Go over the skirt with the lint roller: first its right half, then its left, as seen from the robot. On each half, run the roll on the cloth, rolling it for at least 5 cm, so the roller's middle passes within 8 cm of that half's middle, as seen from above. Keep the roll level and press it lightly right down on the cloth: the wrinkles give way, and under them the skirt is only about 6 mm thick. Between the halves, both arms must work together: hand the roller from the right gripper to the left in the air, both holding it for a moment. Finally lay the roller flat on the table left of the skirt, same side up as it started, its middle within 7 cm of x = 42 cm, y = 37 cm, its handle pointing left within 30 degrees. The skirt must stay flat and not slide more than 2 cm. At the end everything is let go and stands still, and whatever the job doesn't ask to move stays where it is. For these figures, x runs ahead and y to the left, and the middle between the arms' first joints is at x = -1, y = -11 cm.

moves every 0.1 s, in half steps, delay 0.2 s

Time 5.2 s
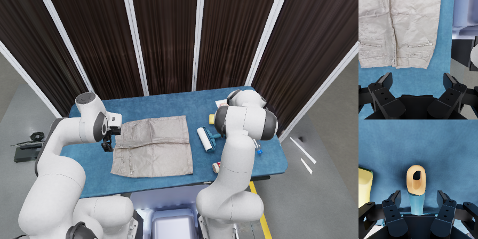C556 R571792415452586482533499406060e558657349 L418726364502600500509500400085e425640246

R505500507
hold
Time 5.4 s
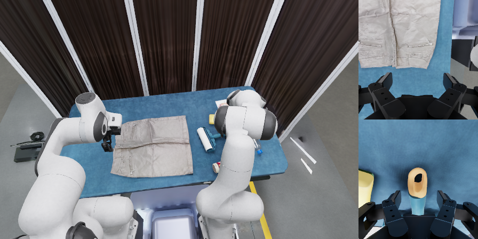C556 R572792416452586483533499406060e558657350 L418726364502600500509500400085e425640246

hold
hold
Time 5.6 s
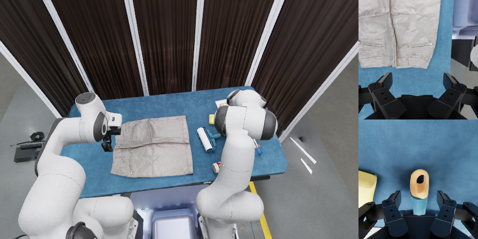C556 R572792417453587483533500405060e558657350 L418726364502600500509500400085e425640246

R499500496500500500460
R499500496500500500460
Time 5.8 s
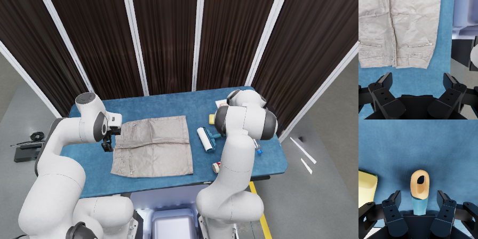C556 R572792417453587484533500405060e558657350 L418726364502600500509500400085e425640246

R499500496500500500460
R499500496500500500460
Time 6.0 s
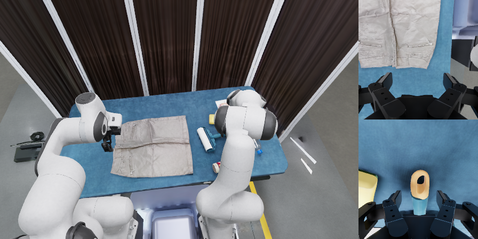C556 R572792417453587484533500405051e558657350 L418726364502600500509500400085e425640246

R499480496500502500471
R499460496500502500470
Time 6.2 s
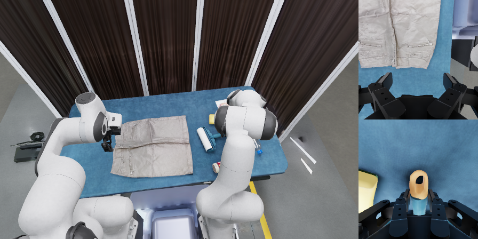C556 R572792417453587484533500405029e558657350 L418726364502600500509500400085e425640246

R483432492498508498470
R467406488499514496490
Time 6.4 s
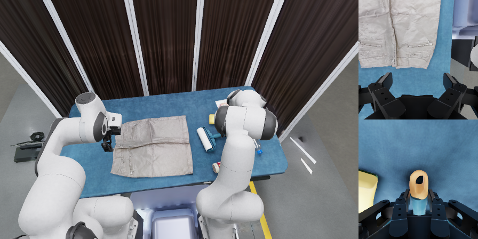C556 R572792417453587484533500405029e558657350 L418726364502600500509500400085e425640246

R448394477497520494490
R435392470495522493490
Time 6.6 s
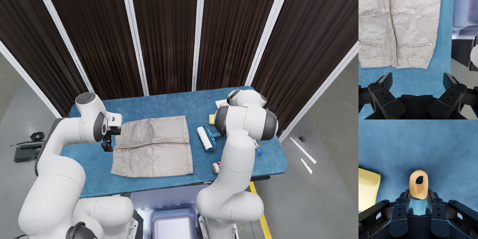C556 R572790418453587485531501405029e558656348 L418726364502600500509500400085e425640246

R450420467495516493490
R470450470495510493490
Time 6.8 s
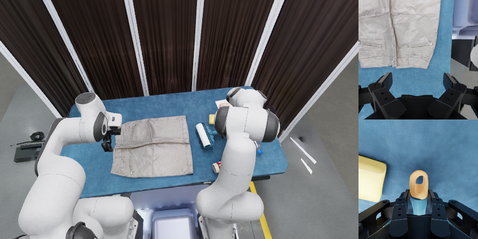C556 R569783419452587488526501404029e557652344 L418726364502600500509500400085e425640246

R491476473495504493490
R505492476495502493490
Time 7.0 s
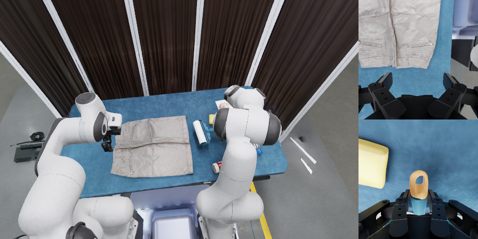C556 R563776418452587490522501402029e555647339 L418726364502600500509500400085e425640246

R510496481495502493490
R508492485495502493490
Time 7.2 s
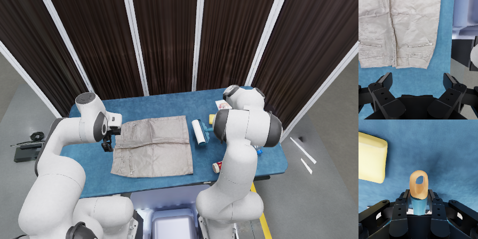C556 R563776417452587490521501402029e554646337 L418726364502600500509500400085e425640246

R507490489495500495490
R501488492
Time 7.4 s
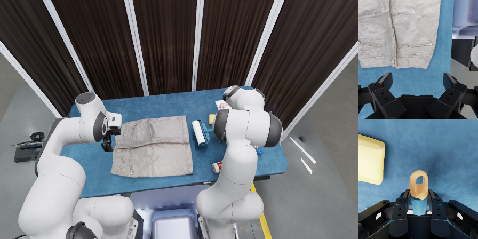C556 R563776416453587490521500402029e554646337 L418726364502600500509500400085e425640246

R499490496
R497492496
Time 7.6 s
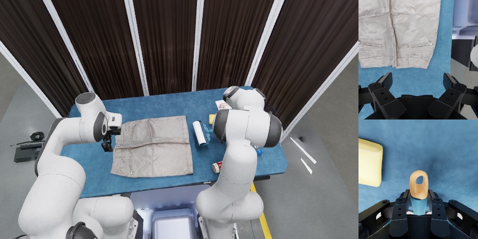C556 R564776415454588489521499402029e554646337 L418726364502600500509500400085e425640246

R497496496
R499498496
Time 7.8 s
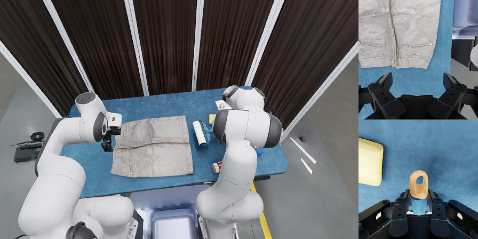C556 R564775415455588489521498402029e554645336 L418726364502600500509500400085e425640246

hold
hold
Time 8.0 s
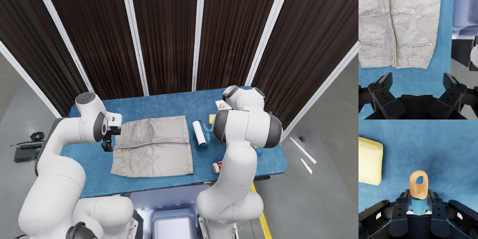C556 R564775415454588489521498402029e554645336 L418726364502600500509500400085e425640246

hold
hold
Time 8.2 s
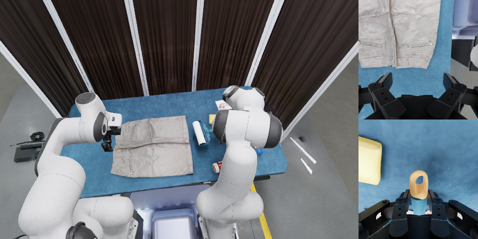C556 R564775415454588488521498402029e554645336 L418726364502600500509500400085e425640246

hold
R472498494499512496490
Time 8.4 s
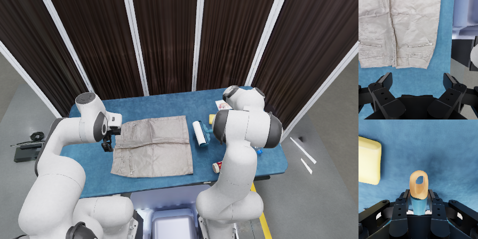C556 R564775415454588488521498402029e554645336 L418726364502600500509500400085e425640246

R443496487499522492490
R437494486499524492490
R418492481501528490490
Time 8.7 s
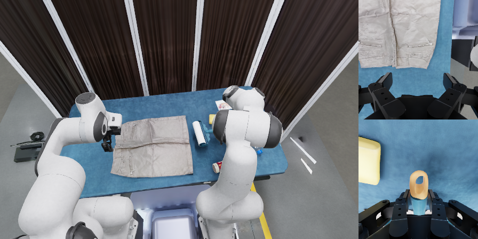C556 R562775414455588488517496402029e553645335 L418726364502600500509500400085e425640246

R410488480501534490490
R412488481503536490490
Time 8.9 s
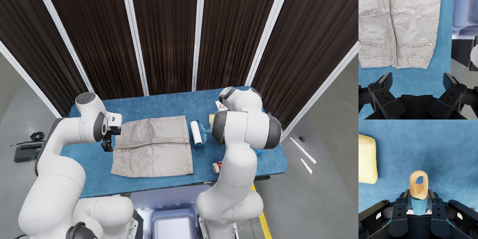C556 R557774413457590489512494401029e551643332 L418726364502600500509500400085e425640246

R406486480503538490490
R404486480503540490490
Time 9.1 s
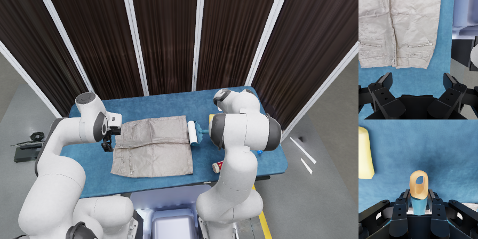C556 R551774411460591492504492400029e549641329 L418726364502600500509500400085e425640246

R408486480505540491490
R408486480505542491490
